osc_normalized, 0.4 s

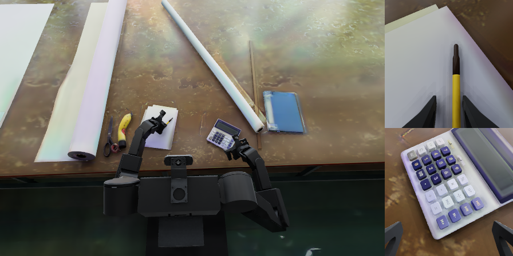R 347 -284 51, 60 37 -71, 53 -85 0, 98. L 525 121 17, 51 -42 -75, -64 -76 -1, 29. Camera -150 -34 1213, 47 -2 -88, -3 -100 1

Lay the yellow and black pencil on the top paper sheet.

[-0.005, -0.012, -0.010, 0.006, 0.008, 0.014, -1.00, -0.003, 0.006, 0.019, -0.004, -0.005, -0.003, 1.00]
